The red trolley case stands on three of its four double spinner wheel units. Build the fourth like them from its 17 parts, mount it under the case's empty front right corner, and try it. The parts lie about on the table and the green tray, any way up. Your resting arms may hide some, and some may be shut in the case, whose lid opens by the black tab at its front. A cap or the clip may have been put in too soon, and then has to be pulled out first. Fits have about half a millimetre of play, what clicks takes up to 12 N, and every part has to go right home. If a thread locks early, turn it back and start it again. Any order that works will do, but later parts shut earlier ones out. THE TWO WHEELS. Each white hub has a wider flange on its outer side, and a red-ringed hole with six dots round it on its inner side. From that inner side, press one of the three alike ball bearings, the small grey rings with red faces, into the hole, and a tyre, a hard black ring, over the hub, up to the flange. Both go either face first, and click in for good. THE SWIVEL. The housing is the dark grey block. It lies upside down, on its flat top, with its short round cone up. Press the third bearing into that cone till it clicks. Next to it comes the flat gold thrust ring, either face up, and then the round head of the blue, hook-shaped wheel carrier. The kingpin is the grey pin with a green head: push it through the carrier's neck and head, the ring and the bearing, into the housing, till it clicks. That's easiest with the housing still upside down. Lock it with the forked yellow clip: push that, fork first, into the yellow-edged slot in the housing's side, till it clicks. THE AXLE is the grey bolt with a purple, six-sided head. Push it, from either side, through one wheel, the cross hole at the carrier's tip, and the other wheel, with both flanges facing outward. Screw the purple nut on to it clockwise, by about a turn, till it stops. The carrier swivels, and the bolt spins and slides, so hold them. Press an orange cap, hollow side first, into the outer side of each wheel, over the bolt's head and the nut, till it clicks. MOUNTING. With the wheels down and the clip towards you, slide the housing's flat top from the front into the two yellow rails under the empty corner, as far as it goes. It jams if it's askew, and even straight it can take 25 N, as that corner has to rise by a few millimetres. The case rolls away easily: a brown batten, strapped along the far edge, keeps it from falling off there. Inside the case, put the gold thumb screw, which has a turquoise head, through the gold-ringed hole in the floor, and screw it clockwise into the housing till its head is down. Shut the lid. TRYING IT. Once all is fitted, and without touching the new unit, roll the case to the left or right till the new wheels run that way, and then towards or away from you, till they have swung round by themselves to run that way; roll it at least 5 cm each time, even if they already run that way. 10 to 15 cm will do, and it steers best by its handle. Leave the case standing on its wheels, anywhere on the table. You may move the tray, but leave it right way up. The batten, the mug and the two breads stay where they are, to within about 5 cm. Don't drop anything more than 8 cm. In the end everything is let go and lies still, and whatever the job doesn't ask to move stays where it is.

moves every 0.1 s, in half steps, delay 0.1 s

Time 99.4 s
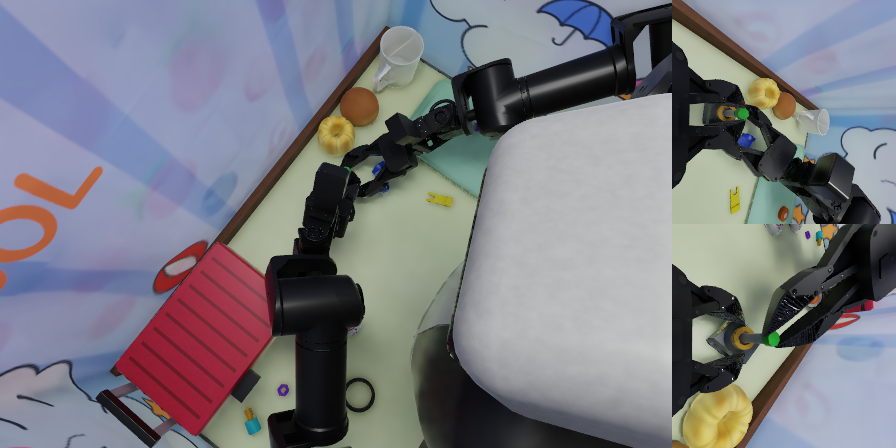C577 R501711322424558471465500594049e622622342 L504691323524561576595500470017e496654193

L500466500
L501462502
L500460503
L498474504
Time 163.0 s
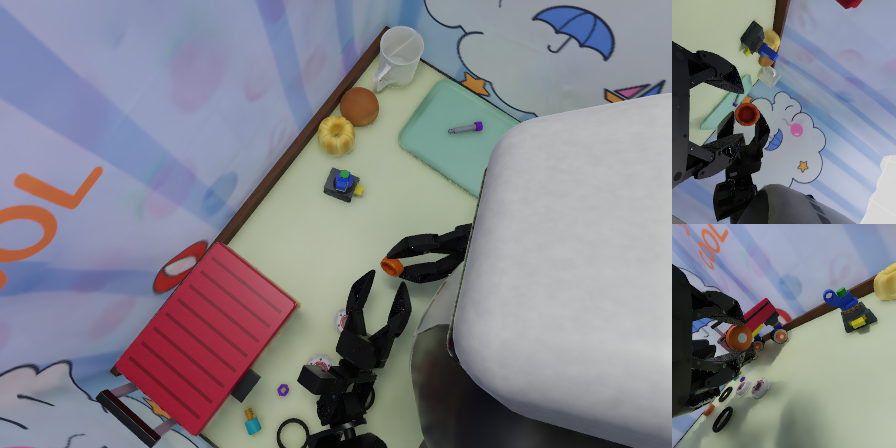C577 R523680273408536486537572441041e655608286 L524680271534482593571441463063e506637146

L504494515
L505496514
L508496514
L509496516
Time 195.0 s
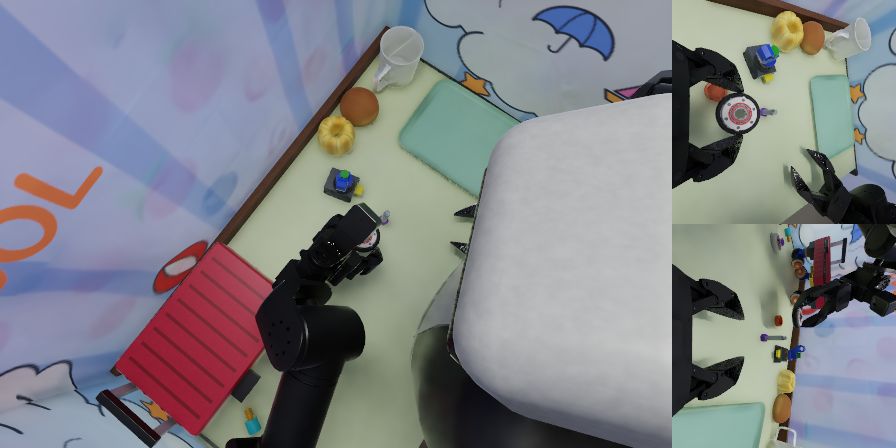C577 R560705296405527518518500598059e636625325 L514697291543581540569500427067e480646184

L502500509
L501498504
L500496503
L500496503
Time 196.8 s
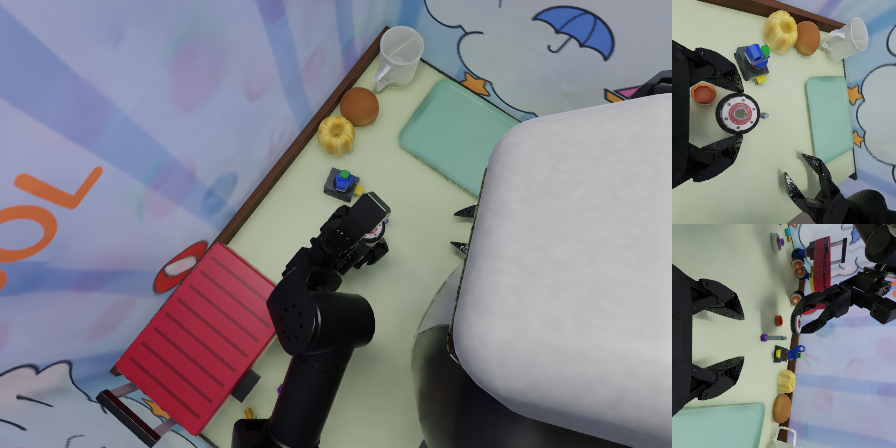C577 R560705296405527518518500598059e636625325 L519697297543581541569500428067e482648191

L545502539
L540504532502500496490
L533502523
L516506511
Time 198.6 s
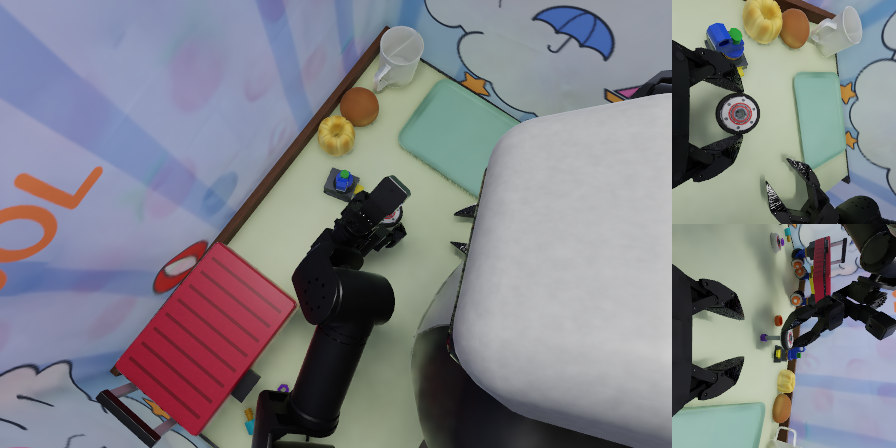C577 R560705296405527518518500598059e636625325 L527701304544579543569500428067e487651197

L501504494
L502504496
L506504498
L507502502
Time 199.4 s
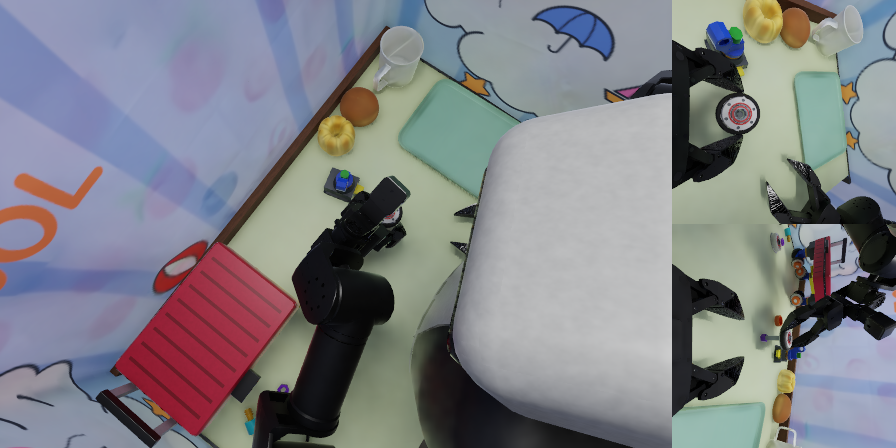C577 R560705296405527518518500598059e636625325 L527701304544579543569500427067e487651197

hold
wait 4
L502504496
L502506496
L502506499
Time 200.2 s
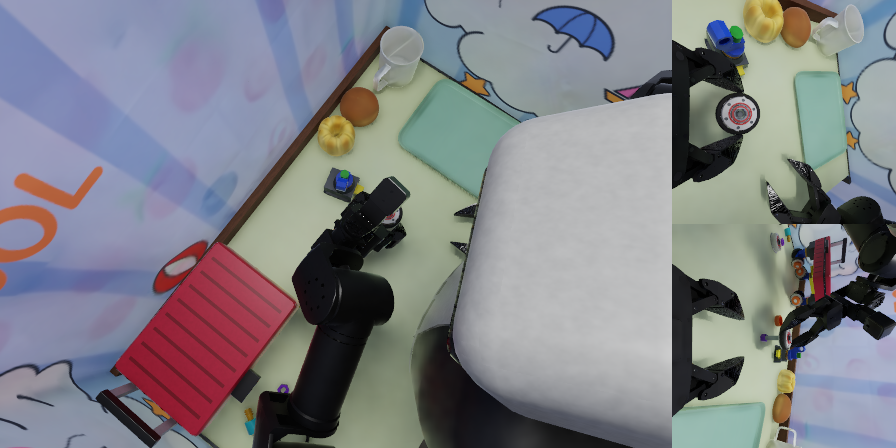C577 R560705296405527518518500598059e636625325 L527702304544579542569500428067e488651197

L503506500
L502504499
L500502497
L502502499
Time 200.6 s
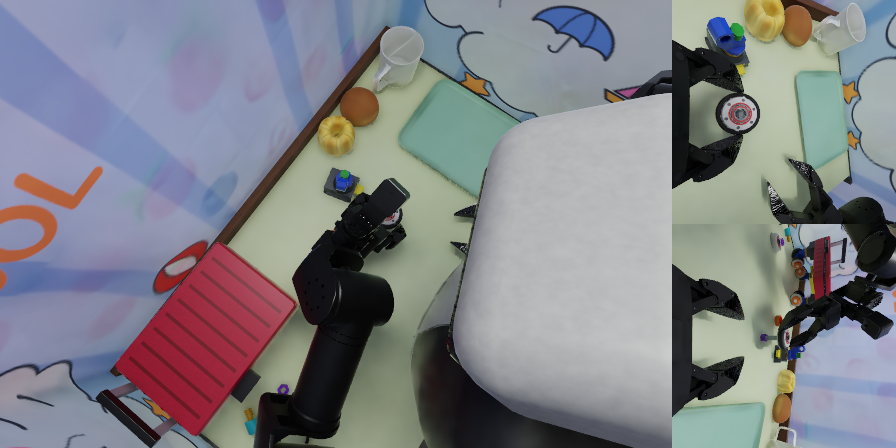C577 R560705296405527518518500598059e636625325 L527703303544579542569500428067e488651196

L503502500
L504502502
L504502505
L501500504
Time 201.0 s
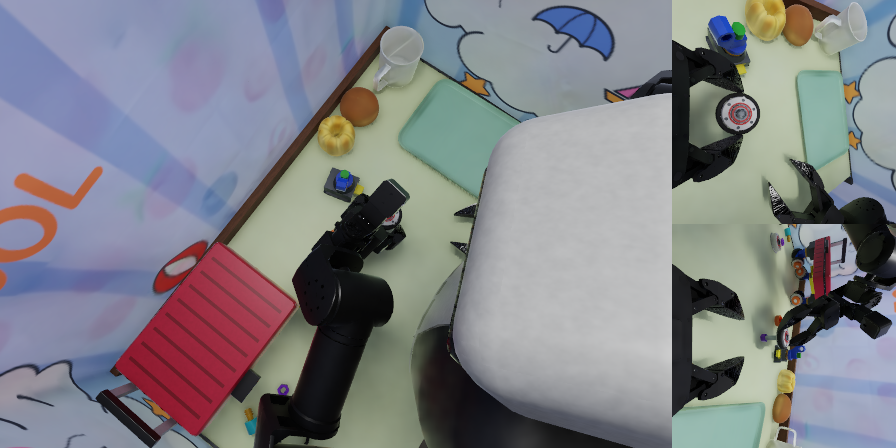C577 R560705296405527518518500598059e636625325 L527704304544579542569500428067e488651196

L500500503
L500500500
L499500498
L502500499
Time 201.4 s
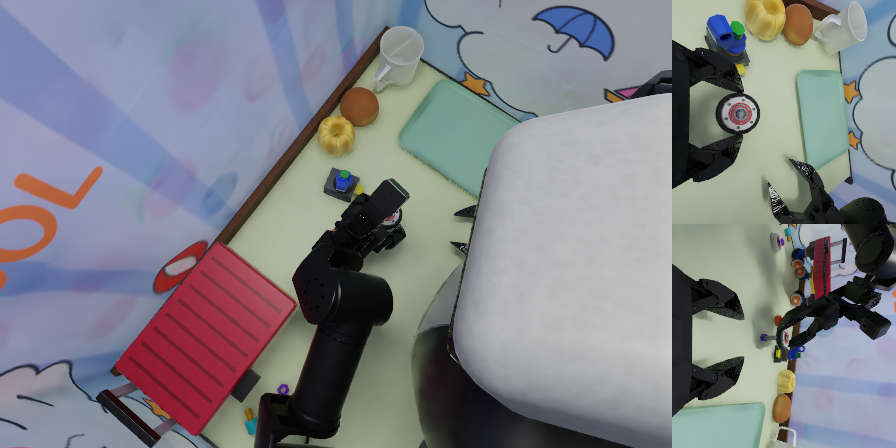C577 R560705296405527518518500598059e636625325 L527704303544579542569500428067e488651196

L506500501
L504500502
L504502505
L501502504
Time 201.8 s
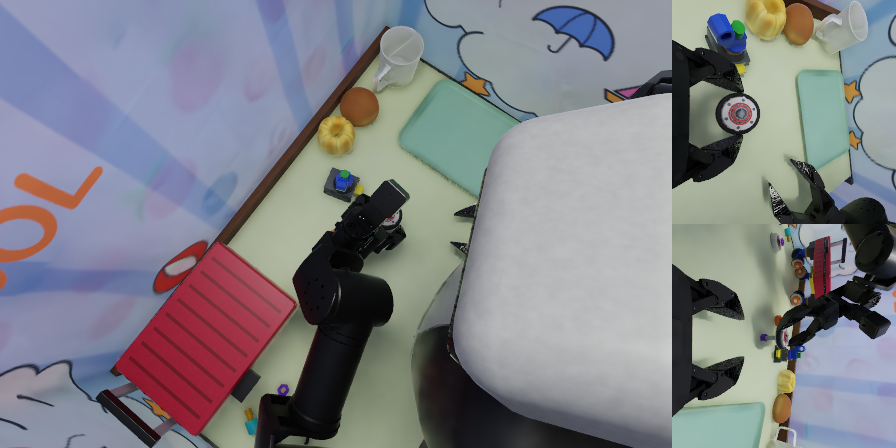C577 R560705296405527518518500598059e636625325 L527704303544579542569500428067e488651196

L498500504
L500498500
hold
hold
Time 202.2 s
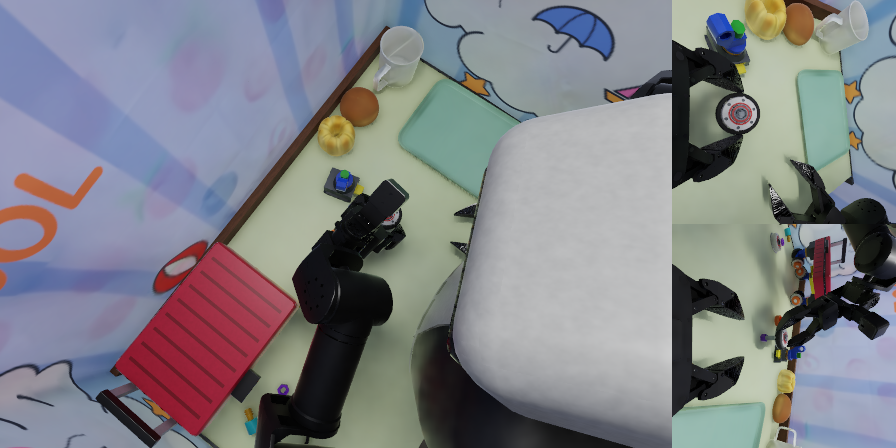C577 R560705296405527518518500598059e636625325 L527704304545579542569500428067e488651196

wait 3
L500512500
L500522500
L499532498
L500530500
L500530500
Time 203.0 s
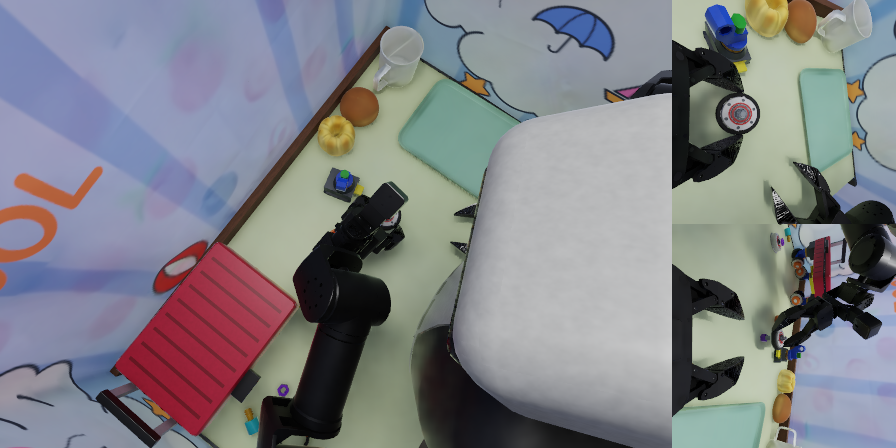C577 R560705296405527518518500598059e636625325 L527709304544579543569500427067e489652195

L502526499
L502518499
L501514502
L500514503
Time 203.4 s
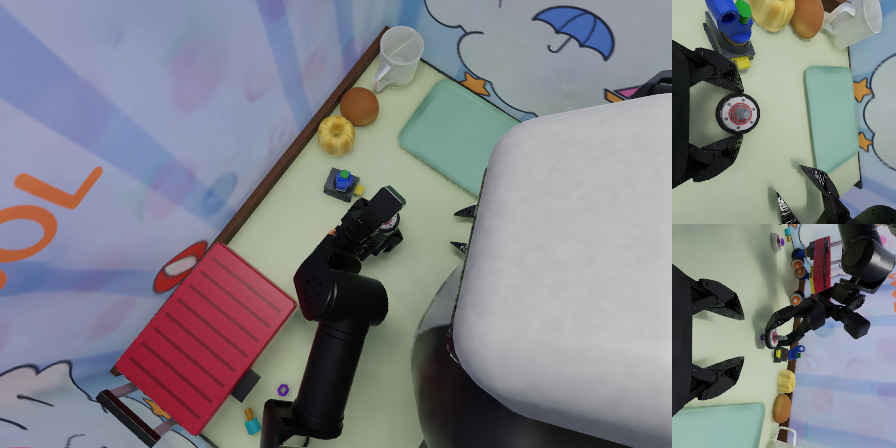C577 R560705296405527518518500598059e636625325 L527713304544579542569500427067e490652195

L501516502
L503512500
L503510500
L501510502
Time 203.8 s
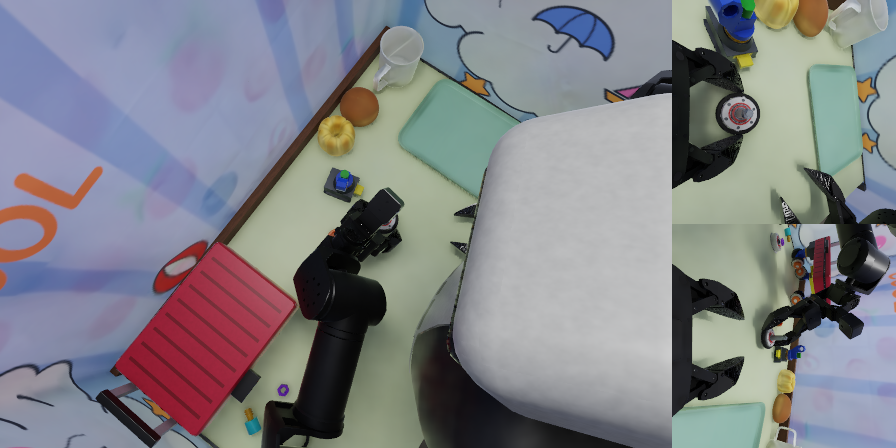C577 R560705296405527518518500598059e636625325 L527716303544579542569500427067e491652195

L501506502
hold
hold
hold
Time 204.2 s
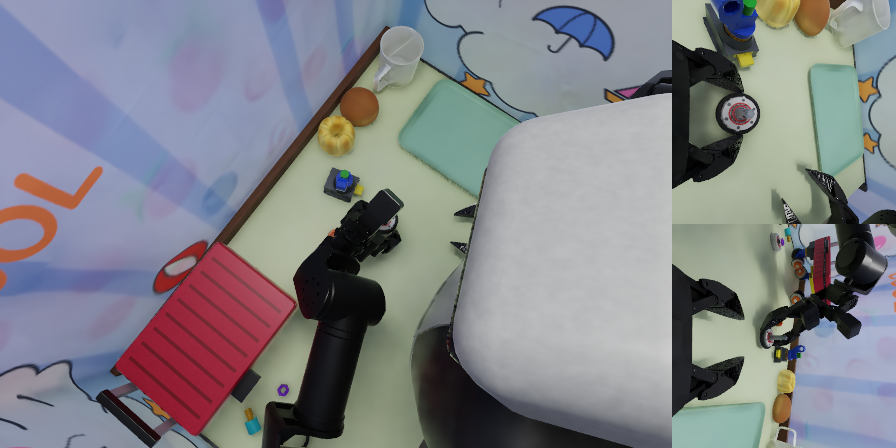C577 R560705296405527518518500598059e636625325 L527716304544579542569500427067e491652195

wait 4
L501500502500500500514
L500500500500500500512
L500500500500500500510
hold
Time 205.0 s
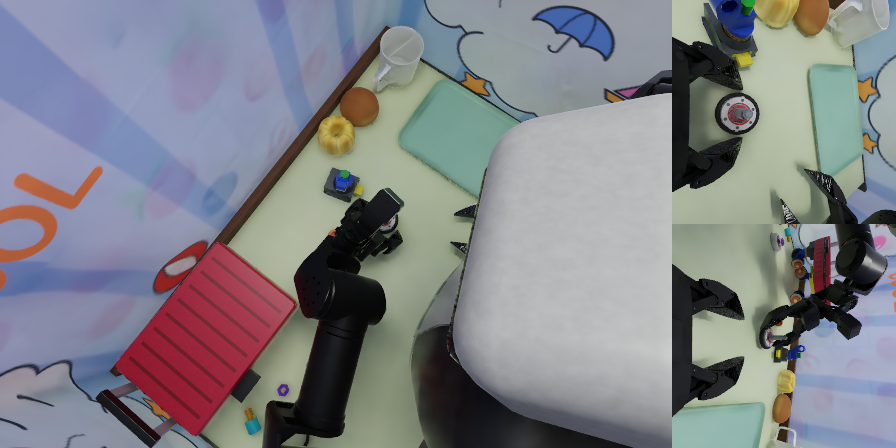C577 R560705296405527518518500598059e636625325 L527716304545579542569500427077e491652195

hold
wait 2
L496464495
L491428492
L485402494
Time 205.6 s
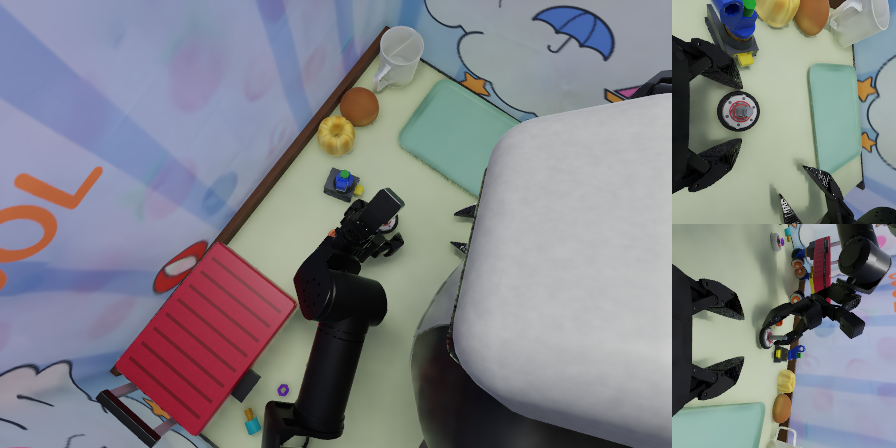C577 R560705296405527518518500598059e636625325 L527712302545579542569499428078e490652194

L483402491
L482434466499490496500
L479466446496482488500
L483490442493482485500
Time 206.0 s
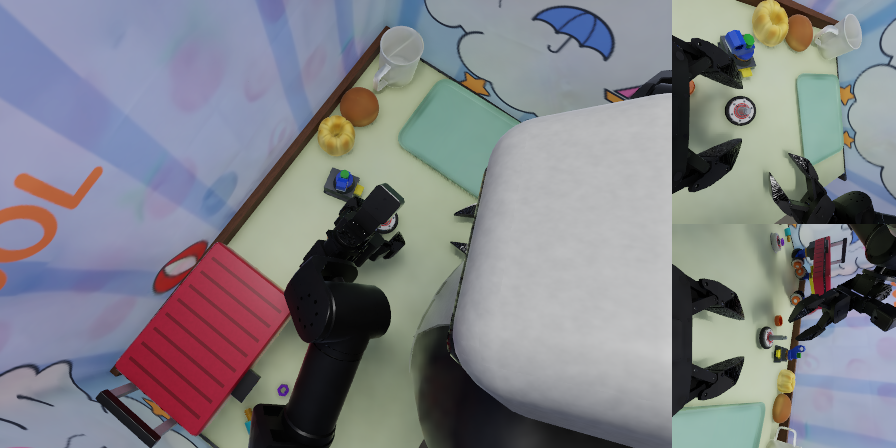C577 R560705296405527518518500598059e636625325 L524697296546578543573495432078e487650189

L482494443493480485500
L483498435493478485500
L483500442493480488500
L482500441492480486500
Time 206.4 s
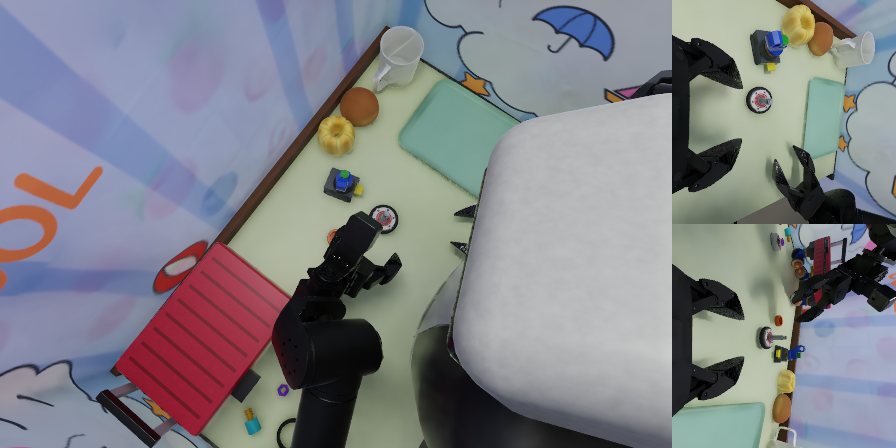C577 R560705296405527518518500598059e636625325 L521696286547575546580486442078e491650178

L480498435492478483500
L481500442493480488500
L481500442493480488500
L482498433492478483500
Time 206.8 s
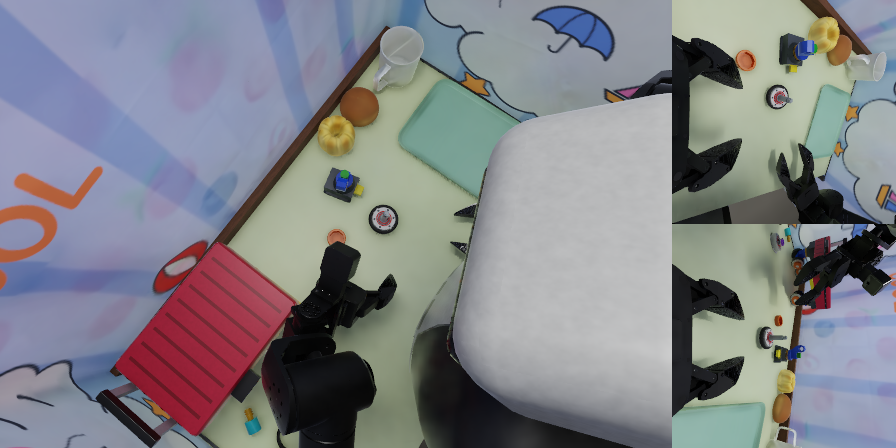C577 R560705296405527518518500598059e636625325 L518695273549572549585473455078e499647164

L481502439492480486500
L481500442493480488500
L481498436492478486500
L482500441492480486500
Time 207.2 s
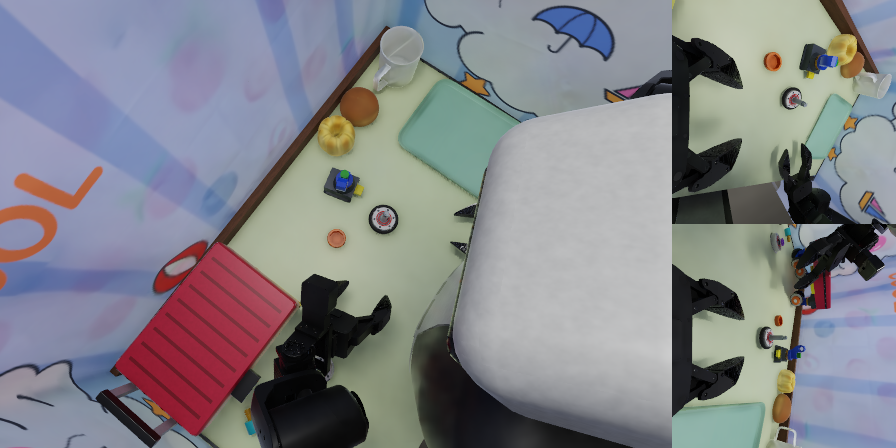C577 R560705296405527518518500598059e636625325 L514695260549570552587462470078e508643153

L479502440491480489500
L477502434493478490500
L477502434494478489500
L475504434492478493500
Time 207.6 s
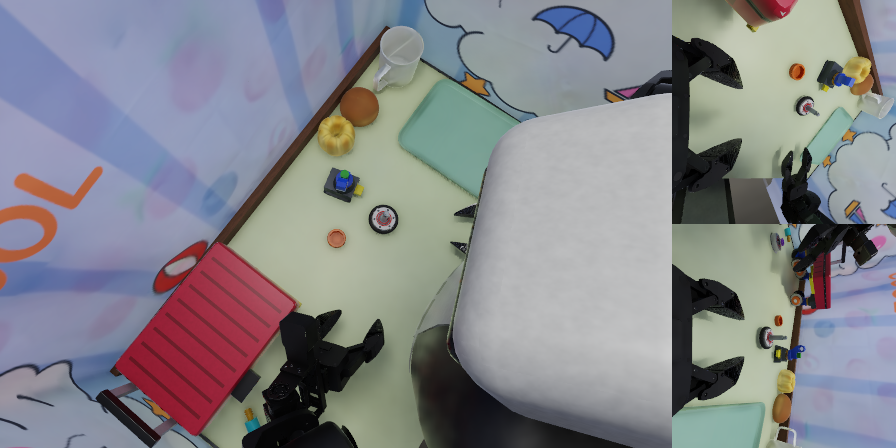C577 R560705296405527518518500598059e636625325 L511696248547568556587453484078e518636145

L470508432492478499500
L470508432494480499500
L482506456497486500500
L478510454494486505500
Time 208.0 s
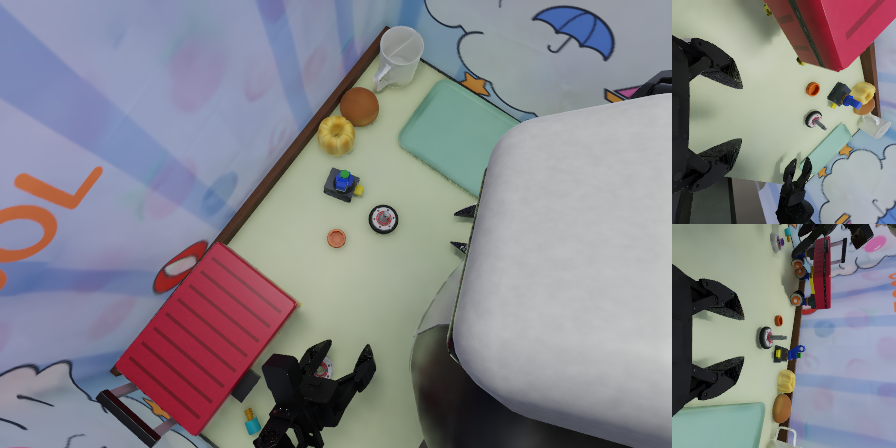C577 R560705296405527518518500598059e636625325 L506697236540570559588452497078e529629139

L470512445494484509500
L463516432494482512500
L476512455496488508500
L476514455494488512500
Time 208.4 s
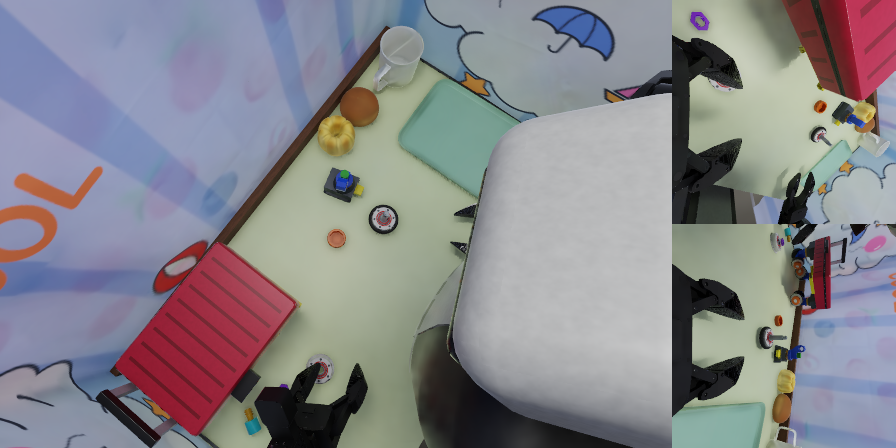C577 R560705296405527518518500598059e636625325 L500699226530574560590458507078e538622136

L465518448493486518500
L464520437493484518500
L463520435493484518500
L462522434493482518500
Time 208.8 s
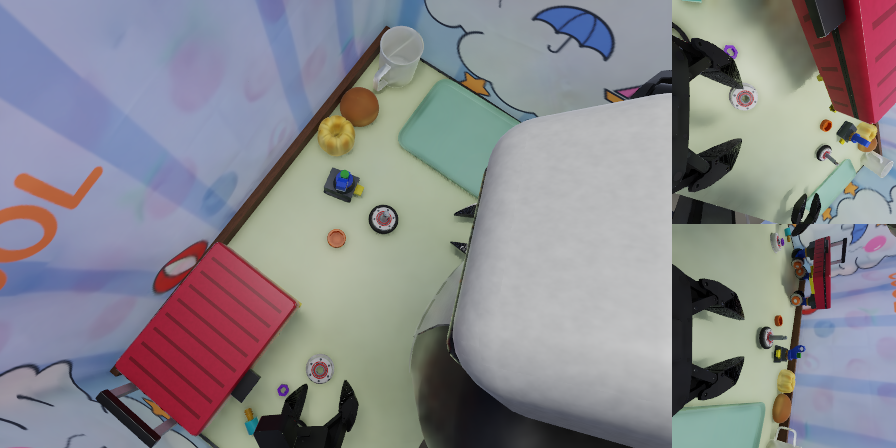C577 R560705296405527518518500598059e636625325 L494702218516579560594469516078e546617136

L463520435493482518500
L465520434493484518500
L464520437495484519500
L467520440493484518500
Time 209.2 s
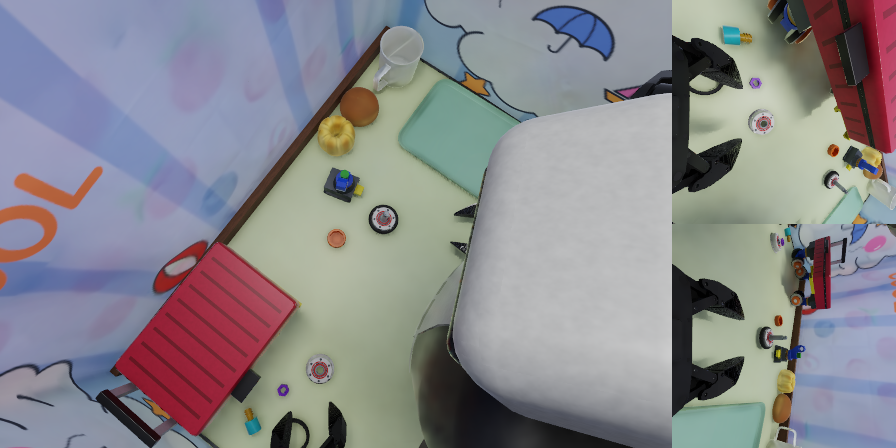C577 R560705296405527518518500598059e636625325 L485706205496582558595485529078e555611137

L481514459494490509500e506478495
L486510468496492508500e496478488
L484510469497494510500
L487512470496494508500
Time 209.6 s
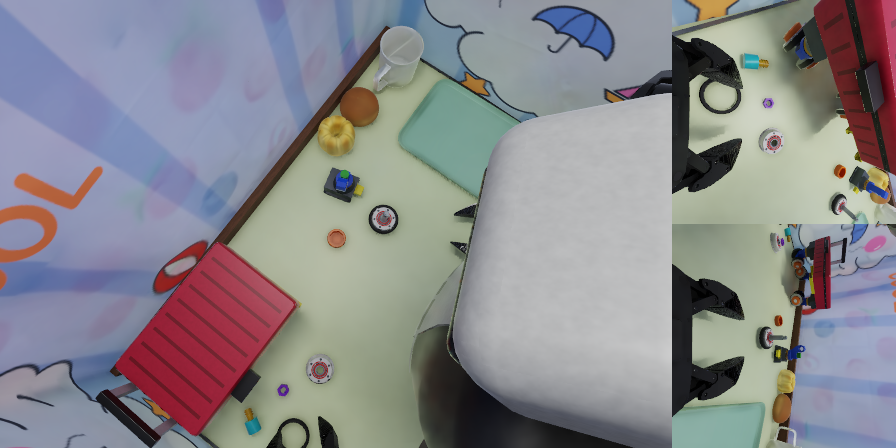C577 R560705296405527518518500598059e636625325 L480708197486582555593493536078e558608137

L488508474498494507500
L490506480499496506500e490482487
L491506482498496504500e484480482
L496506485497498502500
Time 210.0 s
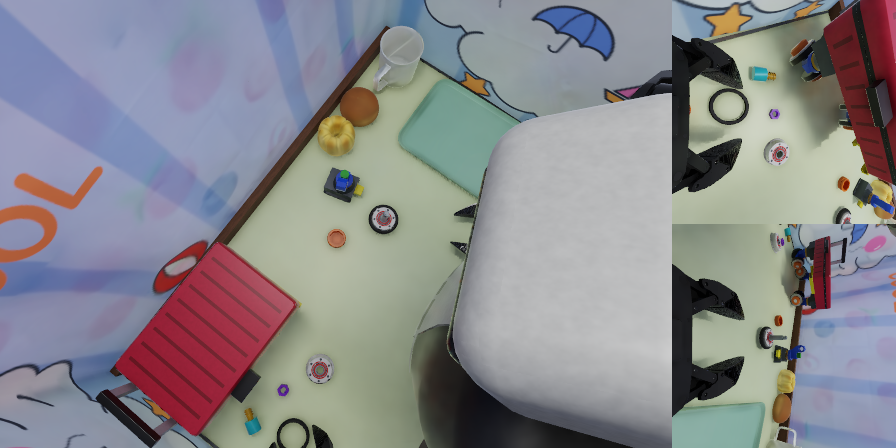C577 R560705296405527518518500598059e636625325 L478710193480582553592497539078e558606137

L496504488498498504500
L493504488498496504500
L495506486e490488490
L497504492e487488487
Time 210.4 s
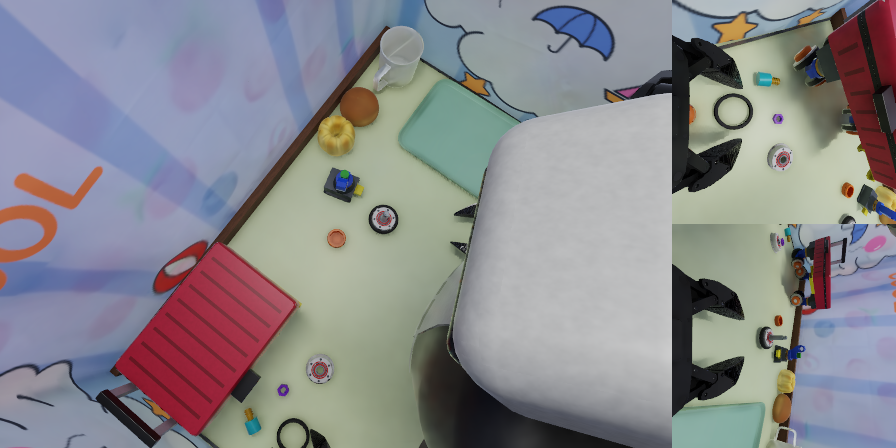C577 R560705296405527518518500598059e636625325 L476710191476582552591500542078e557605136

L503502498
hold
hold
L501514502
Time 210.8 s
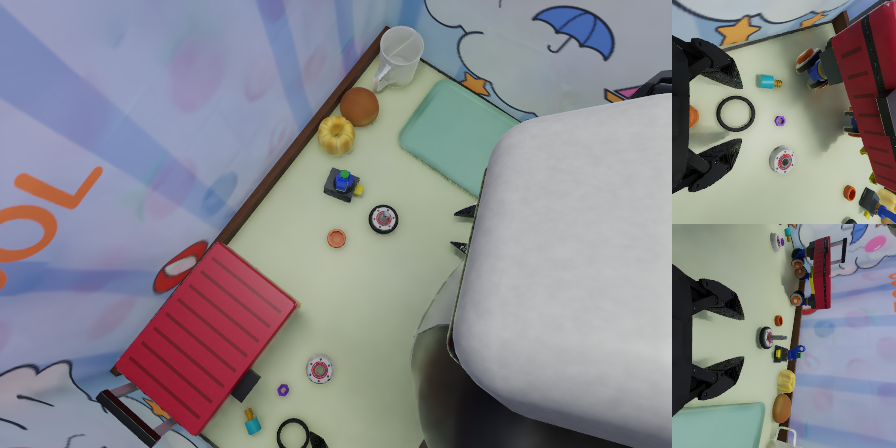C577 R560705296405527518518500598059e636625325 L476710190477583551591500541078e556604135

L501524502
L500528500
L498522501
L498514501
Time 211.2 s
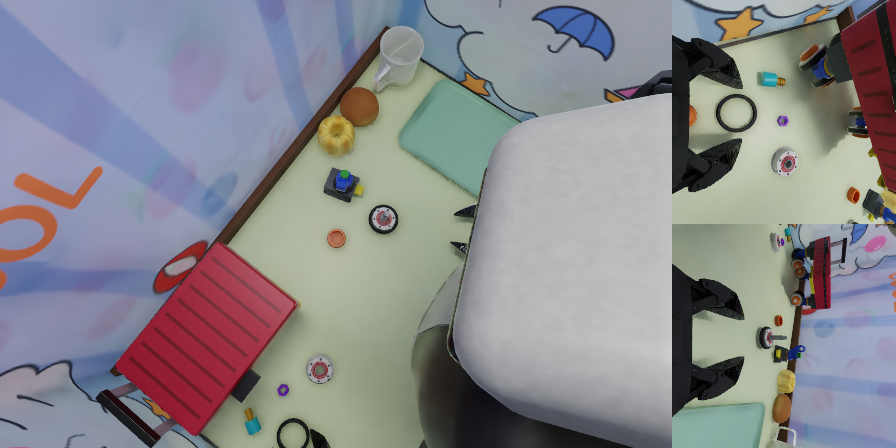C577 R560705296405527518518500598059e636625325 L476714190477583551591500541078e555606135

L498512501e487500493
L498514501e486500491
L503516500
L503516500
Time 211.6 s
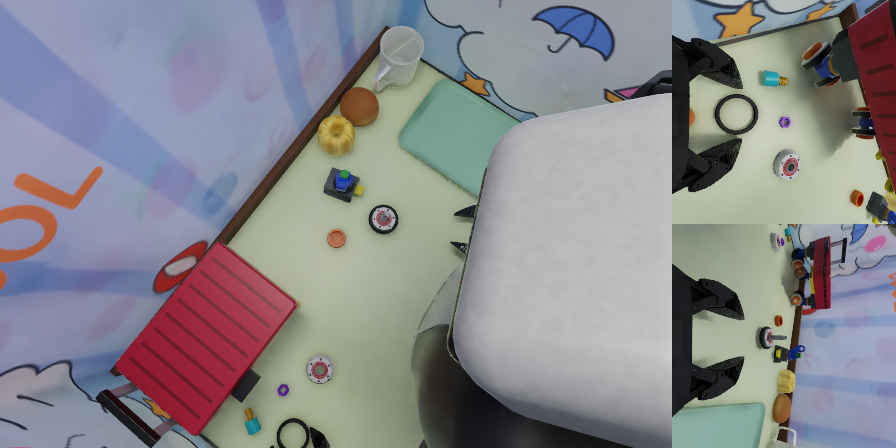C577 R560705296405527518518500598059e636625325 L476718190477583551591500541078e553607134

L500512500
L498506501501500502474
L498502501501500502474
L500502500500500500479
